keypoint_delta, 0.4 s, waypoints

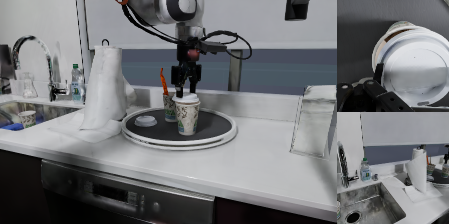R 61 151 748, -2 100 0, -62 -1 -79, 73. Camera 310, 0 27 96, 100 0 0

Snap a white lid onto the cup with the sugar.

R506506504497499493512501506
